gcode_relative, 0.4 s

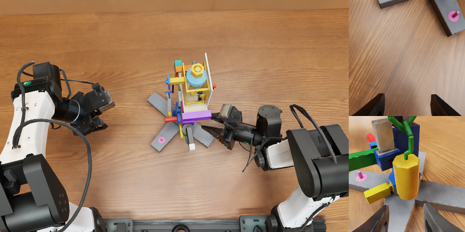R 301 -73 72, 38 88 -29, 91 -41 -4, 35. L 299 236 121, 10 -47 -88, -90 -41 12, 45. Camera 21 36 913, 34 -1 -94, -2 -100 0

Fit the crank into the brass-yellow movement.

T1 G91 G1 X0.3 Y0.0 Z0.2 A0.1 B0.1 C0.0 S34.7
T2 G91 G1 X-16.4 Y35.4 Z1.0 A2.5 B4.3 C8.5 S44.7
